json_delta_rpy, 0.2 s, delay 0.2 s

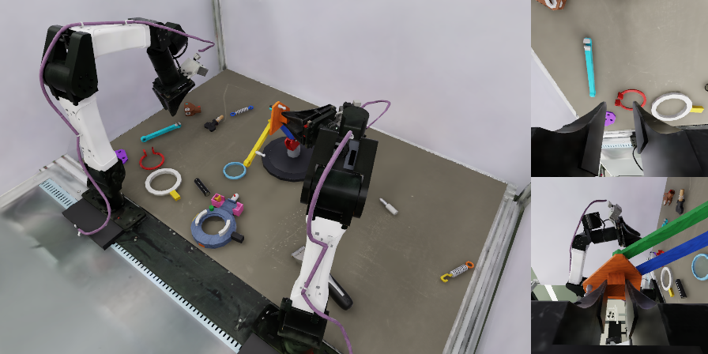R 378 -10 228, 24 97 0, 1 0 -100, 21. L 305 369 138, 21 2 -98, -19 -98 -6, 35. Camera -230 -399 776, 54 42 -73, 60 -80 -1

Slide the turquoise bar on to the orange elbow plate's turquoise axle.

{"right": {"grip": 0.01}, "left": {"position": {"x": 2.3, "y": 19.6, "z": -15.1}, "rotation": {"roll": 0.5, "pitch": 2.4, "yaw": -0.7}, "grip": 0.40}}
